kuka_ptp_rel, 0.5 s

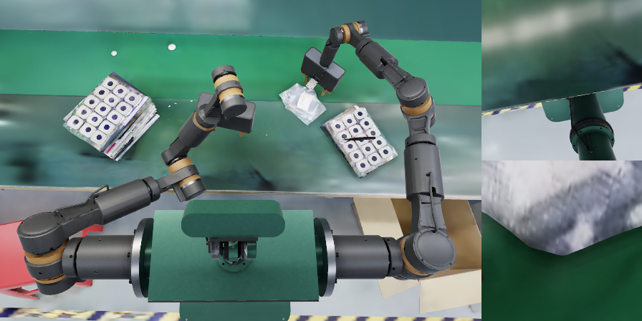R joints -7 81 145 30 -61 66 -120, 623 -294 29, 1 0 -100, 67 74 1, 71. L joints -137 -138 134 -87 -15 148 -61, 357 19 228, 0 -1 -100, -22 -97 1, 72. Camera -45 -5 1122, 33 -1 -94, 0 -100 1

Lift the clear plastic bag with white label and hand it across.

R: PTP_REL {A1 -0.36, A2 -0.13, A3 -0.05, A4 -0.04, A5 -0.04, A6 -0.34, A7 -0.11}
R: GRIP(69.3)
